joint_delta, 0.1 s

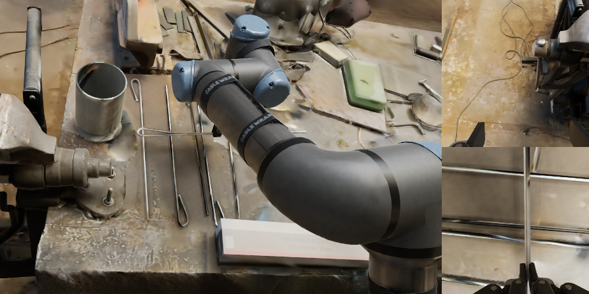R joints -82 -130 -70 -70 90 -85, 753 -333 52, 0 0 -100, 100 5 0, 6. L joints -43 -52 -111 -85 70 42, 368 376 381, 48 2 -87, 2 -100 -2, 88. Camera -4 5 881, 62 -30 -73, -19 -96 23

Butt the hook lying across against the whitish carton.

R459488518495500729494
